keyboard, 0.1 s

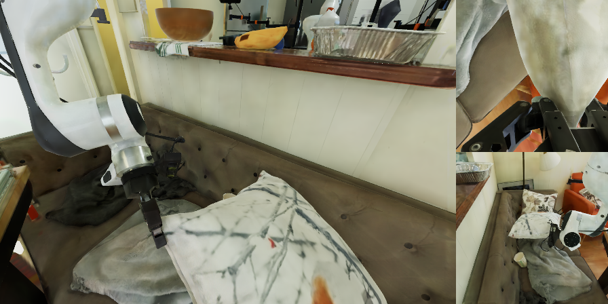R -139 394 230, 43 58 -69, 32 -82 -48, 22. Camera 660, 2 55 83, 100 -3 0

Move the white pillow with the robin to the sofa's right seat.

> a1 x22
